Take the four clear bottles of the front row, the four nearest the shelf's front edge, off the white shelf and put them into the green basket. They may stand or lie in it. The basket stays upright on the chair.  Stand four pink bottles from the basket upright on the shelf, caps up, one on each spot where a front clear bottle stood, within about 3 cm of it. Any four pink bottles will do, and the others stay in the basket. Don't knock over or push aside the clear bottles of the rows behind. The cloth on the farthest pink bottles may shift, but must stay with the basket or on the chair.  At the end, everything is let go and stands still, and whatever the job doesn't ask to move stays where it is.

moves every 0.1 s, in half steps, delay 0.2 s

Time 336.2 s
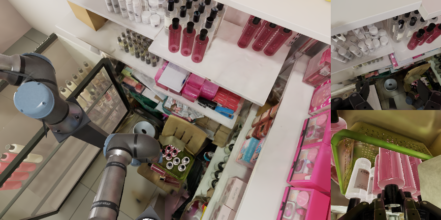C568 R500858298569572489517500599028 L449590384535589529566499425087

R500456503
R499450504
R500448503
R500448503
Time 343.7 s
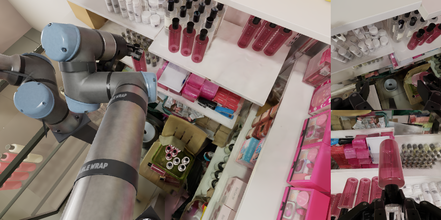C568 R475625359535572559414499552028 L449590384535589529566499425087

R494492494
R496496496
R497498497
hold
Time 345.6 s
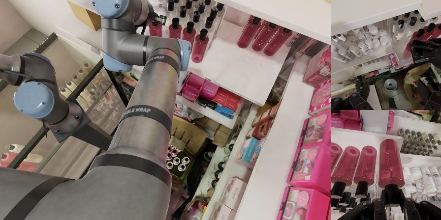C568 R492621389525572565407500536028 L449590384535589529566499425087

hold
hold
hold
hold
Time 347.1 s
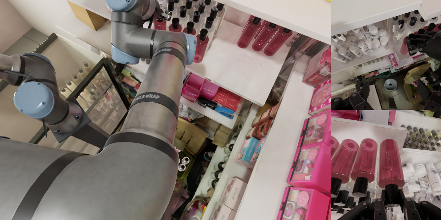C568 R497623397525572565407500536028 L449590384535589529566499425087

R508526514
R506526509
R503520506
R503516503
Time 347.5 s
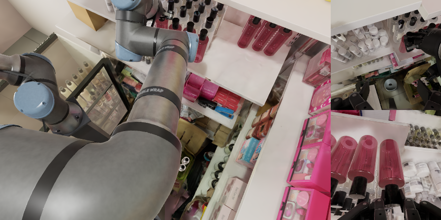C568 R498625400525572565407500536028 L449590384535589529566499425087

R501512501500500500517
R500508500500500500517
R500506500500500500517
R500504500500500500517
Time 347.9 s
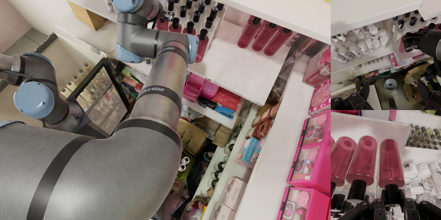C568 R498627400525572565407500536028 L449590384535589529566499425087

R500502500500500500516
hold
R497494491
R495484486
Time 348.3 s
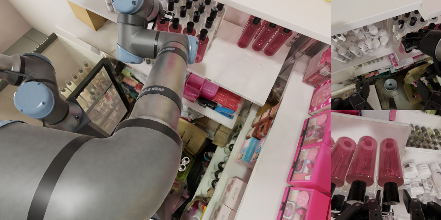C568 R498627400525572565407500536044 L449590384535589529566499425087

R492474477
R489464472
R488460470
R486458469
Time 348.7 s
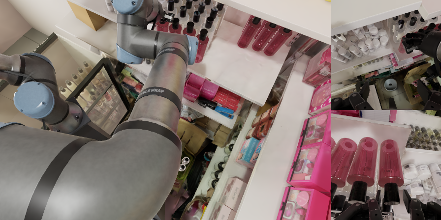C568 R498626398525572564407500536044 L449590384535589529566499425087

R485458467
R485458467
R486464474
R486464474501500499540
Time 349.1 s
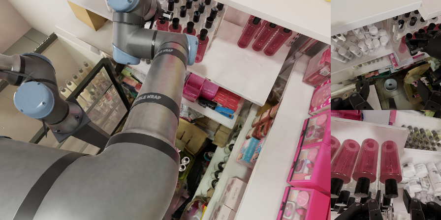C568 R497622395525572564407500536044 L449590384535589529566499425087

R488464473501500499540
R486462472501500499540
R486460469500500500540
R486458469500500500532
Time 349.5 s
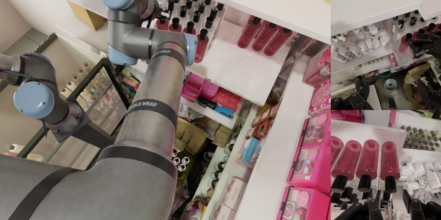C568 R495618392525572565407500536056 L449590384535589529566499425087

R485458467500500500516
R485458467
R485458467
R488464473
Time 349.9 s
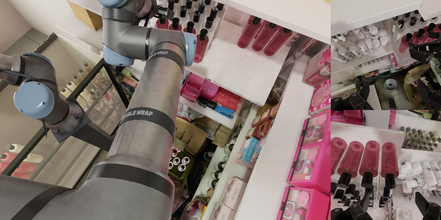C568 R494613388525572565407500537086 L449590384535589529566499425087

R488466473
R489466474
R490472479
R493480484
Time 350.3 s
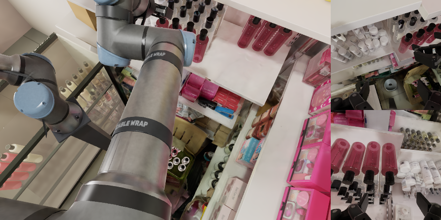C568 R493610385525572565407500537088 L449590384535589529566499425087

R494486491
R496490496
R497492497
R497494497
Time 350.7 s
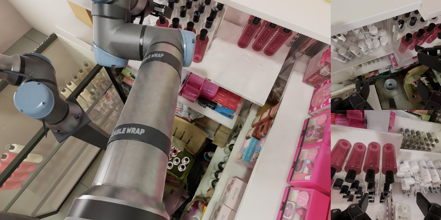C568 R492608383525572565407500537088 L449590384535589529566499425087

R499494499
R499496499
hold
hold
hold
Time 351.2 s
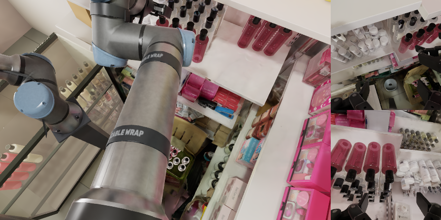C568 R492607383525572565407500536088 L449590384535589529566499425087

hold
hold
hold
hold
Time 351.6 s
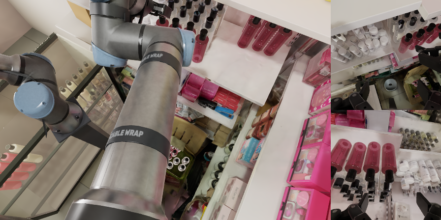C568 R492607383525572565407500536088 L449590384535589529566499425087

hold
hold
hold
hold
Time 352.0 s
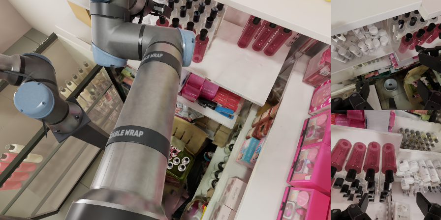C568 R492607383525572565407500536088 L449590384535589529566499425087

hold
hold
hold
hold
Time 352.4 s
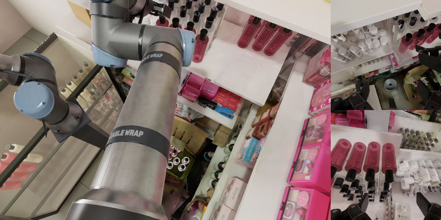C568 R492607383525572565407500536088 L449590384535589529566499425087

done
